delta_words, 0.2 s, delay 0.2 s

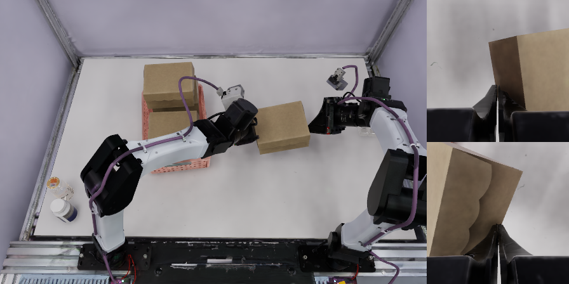R 265 808 515, -71 57 43, 71 55 44, 1. L 101 824 511, 41 62 67, 87 -49 -7, 1. Camera 956, -2 87 50, 100 2 0

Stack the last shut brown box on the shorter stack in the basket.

R left 81 up 58 near 18 tipnear 3 cw 4 tipleft 2 open 1 L left 55 up 80 near 23 tipaway 1 cw 8 tipright 6 open 2
